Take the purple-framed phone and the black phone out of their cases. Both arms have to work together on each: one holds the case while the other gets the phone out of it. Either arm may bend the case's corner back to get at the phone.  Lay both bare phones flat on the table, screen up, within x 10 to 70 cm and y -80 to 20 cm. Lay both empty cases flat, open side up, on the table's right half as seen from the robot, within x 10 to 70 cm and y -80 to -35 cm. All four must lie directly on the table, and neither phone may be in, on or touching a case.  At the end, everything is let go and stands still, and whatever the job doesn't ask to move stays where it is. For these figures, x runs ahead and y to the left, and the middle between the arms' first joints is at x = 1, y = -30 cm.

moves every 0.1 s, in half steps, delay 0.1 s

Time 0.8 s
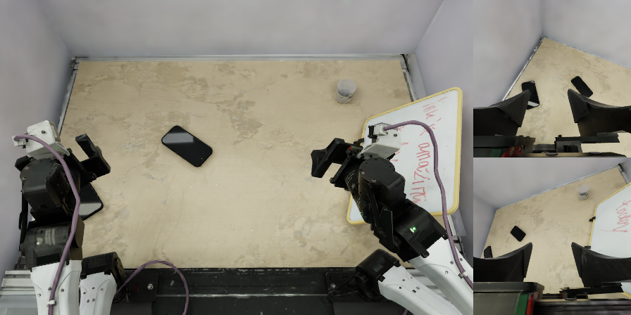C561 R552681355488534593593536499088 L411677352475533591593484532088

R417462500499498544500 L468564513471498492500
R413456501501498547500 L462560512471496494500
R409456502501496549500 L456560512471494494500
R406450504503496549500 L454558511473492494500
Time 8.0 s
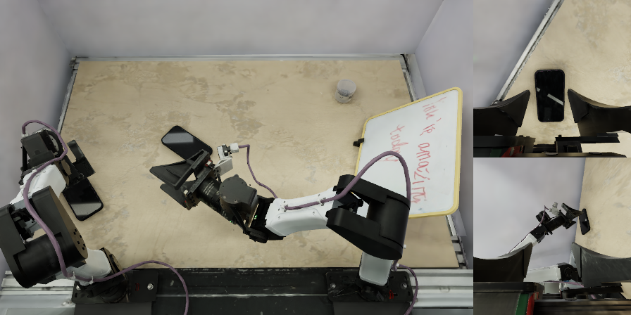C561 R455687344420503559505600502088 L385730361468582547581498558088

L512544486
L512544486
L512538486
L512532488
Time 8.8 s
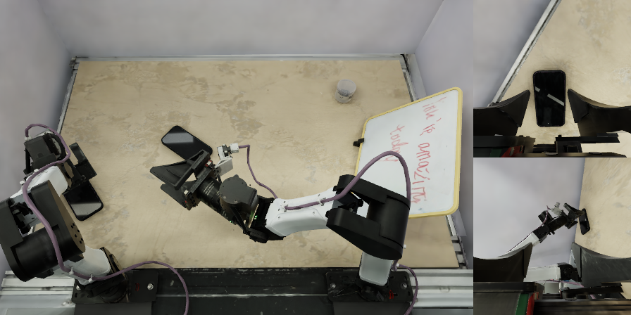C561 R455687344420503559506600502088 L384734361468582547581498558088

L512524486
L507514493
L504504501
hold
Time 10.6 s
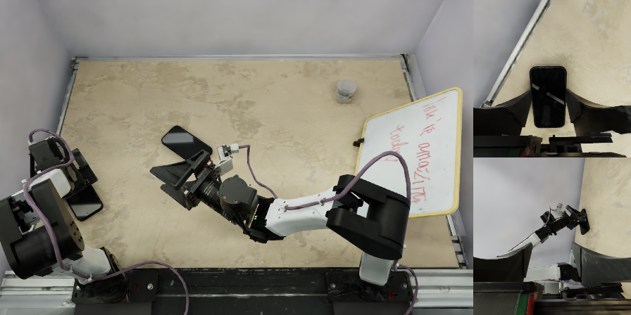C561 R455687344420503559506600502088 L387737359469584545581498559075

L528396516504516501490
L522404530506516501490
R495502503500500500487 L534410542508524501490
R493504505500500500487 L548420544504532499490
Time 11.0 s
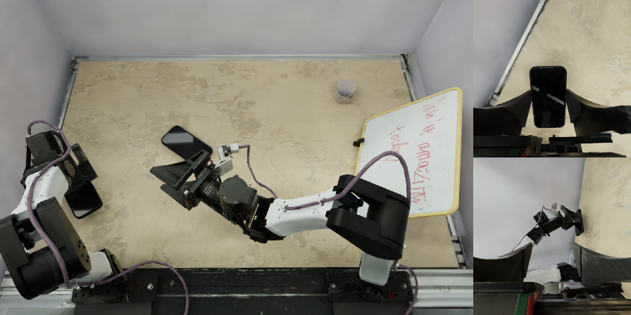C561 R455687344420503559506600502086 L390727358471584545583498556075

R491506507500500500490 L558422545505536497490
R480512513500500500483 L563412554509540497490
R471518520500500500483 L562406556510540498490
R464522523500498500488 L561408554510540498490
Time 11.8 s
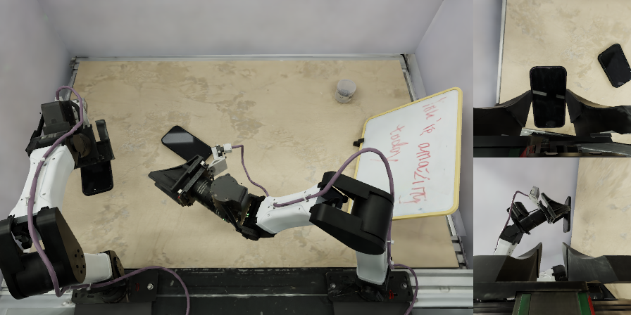C561 R451693347420506560509600501043 L408712370492584553597495524075

R458498526503498507484 L573448553505534495490
R460496526503498507488 L568452549505532495490
R466500521503498505500 L554454544507526495490
R464500523503498505483 L545456539507518497490
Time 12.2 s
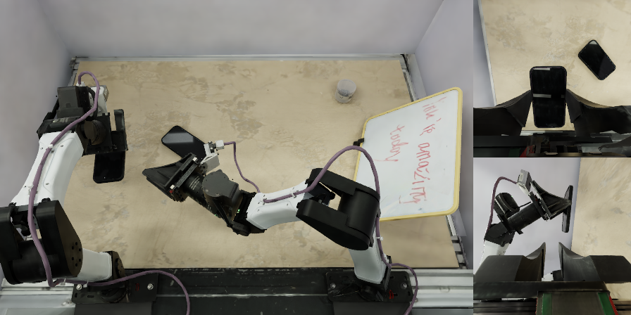C561 R446694350420505560508600501027 L418708376502585553599493508075

R462498525503498505483 L537458534507512497490
R460496526503498505488 L535458534507510497490
R464500523 L530458531509508497490
R469504520 L520462527509504497490
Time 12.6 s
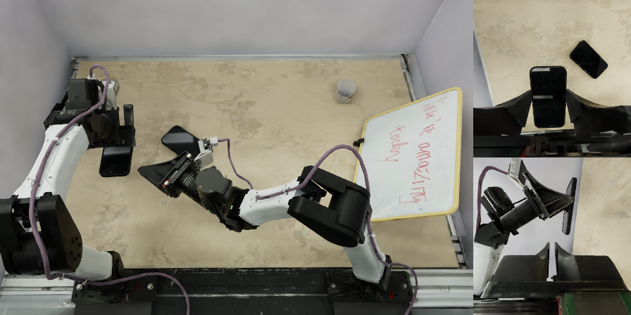C561 R443694353420504560506600502010 L423707379506585553600492501075

R471506518 L515464522507502497490
R471510518 L509466520507500497490
R471510520 L507466521507500497490
R475510517 L509466520509500497490
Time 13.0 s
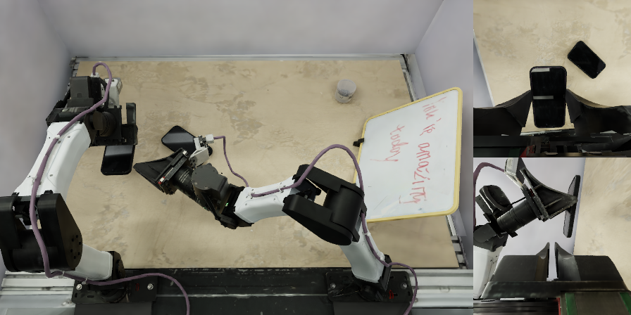C561 R440693355420502560505600502010 L424706379506585552600492500075

R478510513 L507466519509500497490
R482510509 L507470519509500497490
R484510510 L506480513
R485510508 L505492505
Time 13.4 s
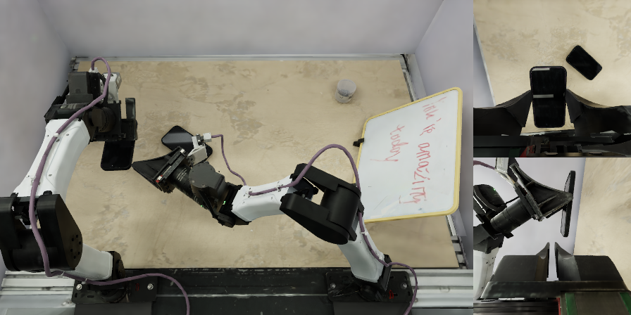C561 R439694356420503560505600502010 L424703381507584554600492500075

R485508508 L504500499
R487508506
R493506503
hold
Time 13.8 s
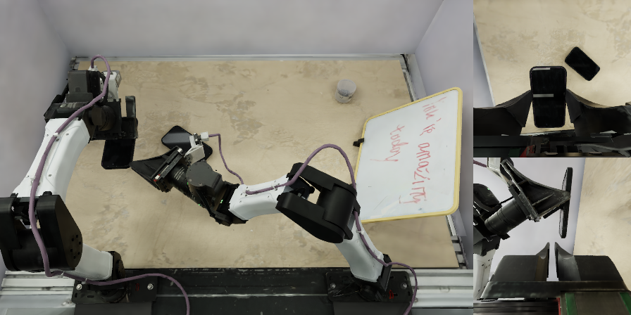C561 R437695357419503559505600502010 L425702382507583555600491500075

hold
hold
hold
R493500503500500502500
R487502506499500504500
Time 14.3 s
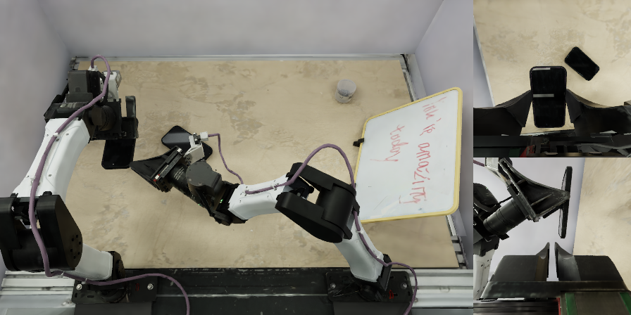C561 R437695357419503559506600502010 L425702382507583555600491500075

R487504506
R487506504499502506500
R487504504499502508500
R485498506500502510500
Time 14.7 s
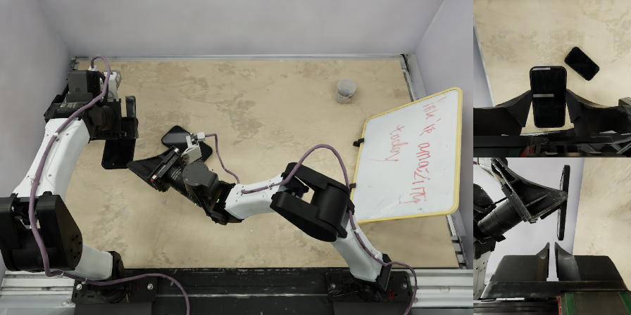C561 R435697357419503559506600502010 L425702382507583555600491500075

R487492504500502512500
R494486501500502512500
R498482500498502512500
R498480500499502510500
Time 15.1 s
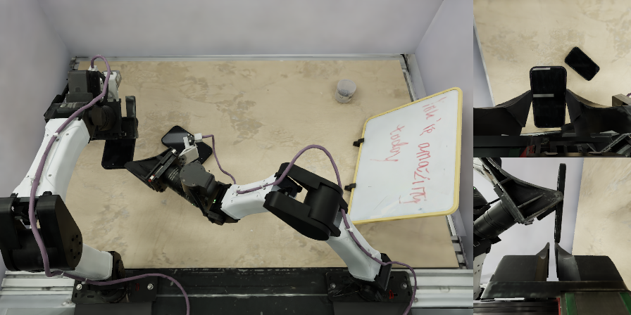C561 R433699358419503559505600503010 L425702382507583555600491500075

R498480500499502510500
R498480500499502510500
R500480500499502510500
R500482500501502508500
R500480502501502508500
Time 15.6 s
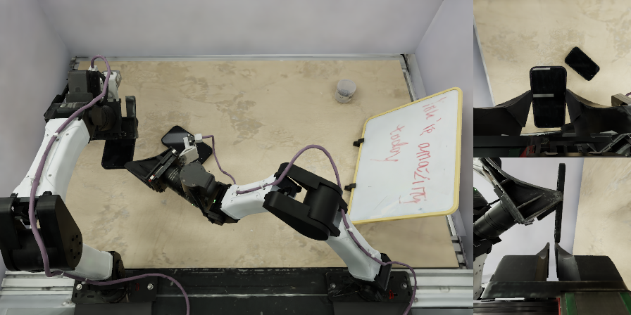C561 R433699358419502559504600502010 L425702382507583555600491500075

R502480502501502506500
R501482504501502506500
R502486502
hold
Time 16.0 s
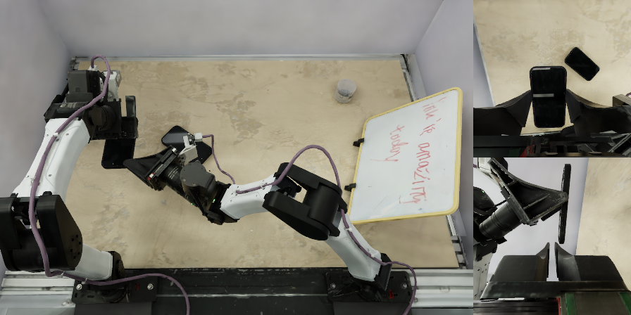C561 R433696359420498559499600502010 L425702382507583556600491500075

R502516498499500494500
R502520498499500492500
R502520498499500492500
R502520498499500492500
R502518498497500493500
R502518498499500494500
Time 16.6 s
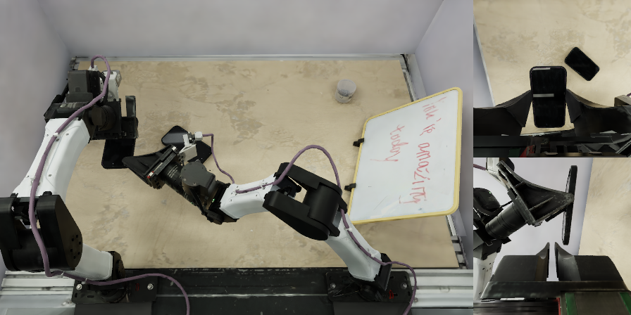C561 R433694359420496560497600503010 L425702382507583556600491500075

R502516498499500494500
R502512498
R502510498
R502506498
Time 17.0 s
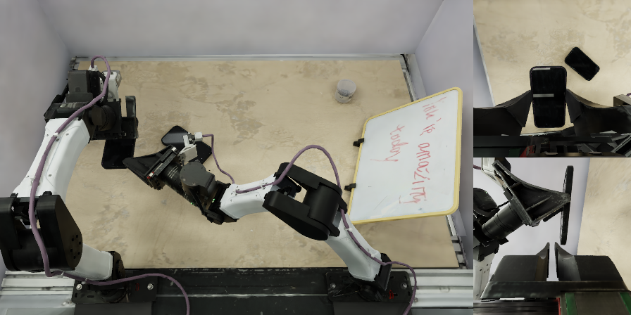C561 R433696359420498560500600502010 L425702382507583555600491500075

hold
hold
R500496498
R500494500
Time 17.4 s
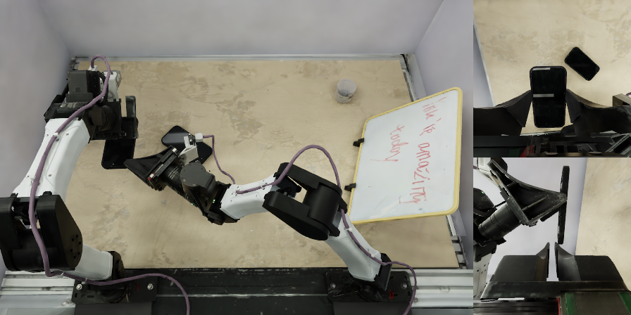C561 R433697359420500560501600502010 L425702382507583555600491500075

R500494500
R500494500
R500494500
R500494500
R500494500
R500494500
R500494500500500502540
R500494500500500502540
R500494500500500502540
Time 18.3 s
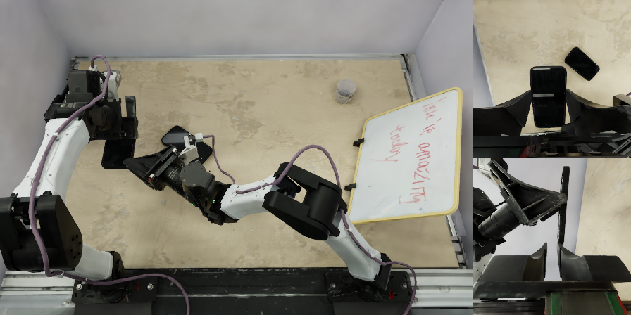C561 R433696359420498560500600503034 L425702382507583555600492500075

R498512500497500495519
R498514500497500495514
R498520500497500493506
R498522500497500493500
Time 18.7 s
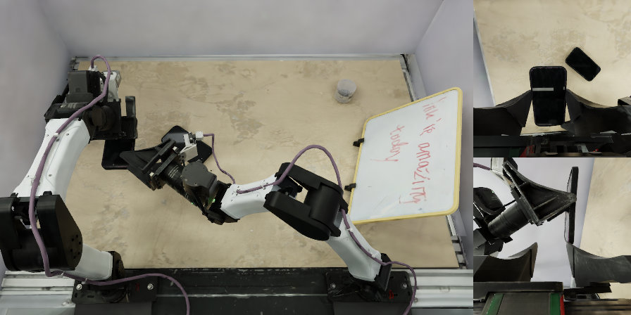C561 R433694359420495560497600504064 L424702382506583556600492500075

R498522500497500493500
R498522500497500493500
R498520500497500493500
R498518500497500493500
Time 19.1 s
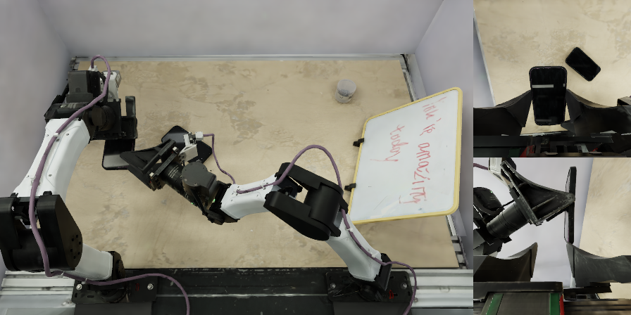C561 R433694359420496560498600503064 L424702382506583556600492500075

R498516500
R498508500
R500492500
R500484500503500509500
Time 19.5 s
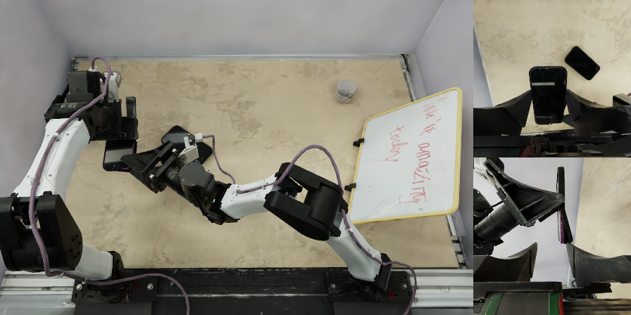C561 R433699359420503560504600501065 L425702381508583555600491500075

R500482500503500509500 L499498504
R500482500503500509500 L497498504
R500482500503500509500 L499498504
R500484500503500509500 L497498504
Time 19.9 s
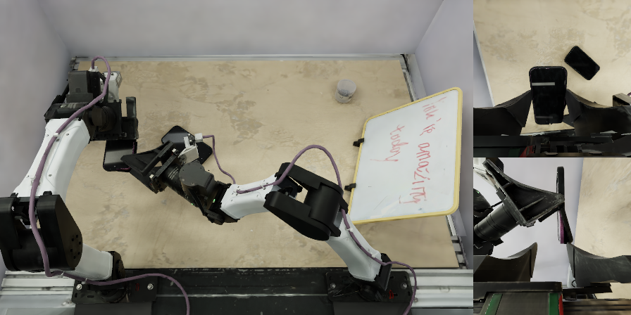C561 R433698359420502560504600501065 L425702381508583555600491499075

R500488500503500507500 L497498504
R500496500 L497498504
R500496500 L497498504
R500496500 L497498504
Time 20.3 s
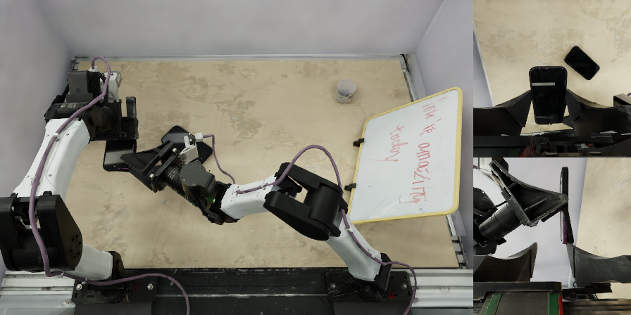C561 R433697359420500560501600502065 L425702381508583555600491500075

R500496500 L499498504
hold
R500496500
hold
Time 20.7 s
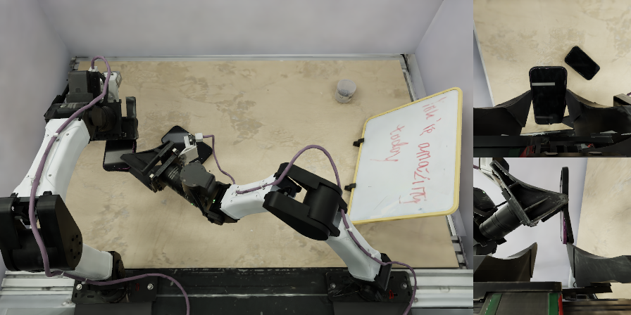C561 R433697359420500560501600502065 L425702381508583555600491500075

R500496500
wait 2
R500496500500500500512
R500496500500500500512
R500498500500500500509
R498506500
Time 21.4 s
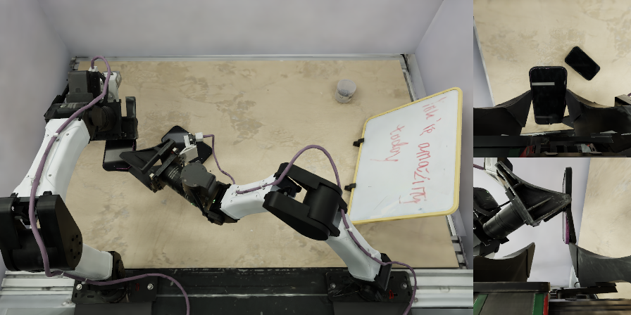C561 R433696359420498560499600503076 L425702382507583555600491500075

R500506500
R500506500
R498506500
R500506500
R500506500
R500506500
R500506500
R500506500
R498504500
R498504500
R500504500
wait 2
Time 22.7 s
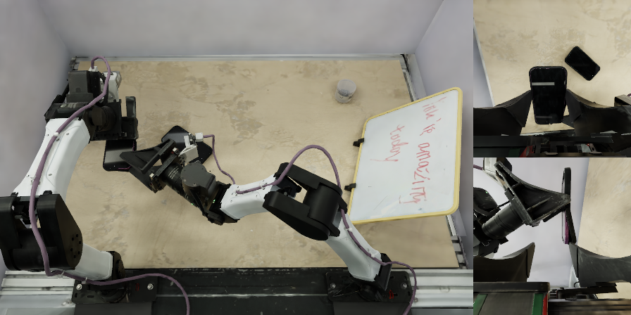C561 R433696359420498560500600502076 L425702382507583555600491500075

hold
L502498498
L505498495500502500490
L509498491500504500490
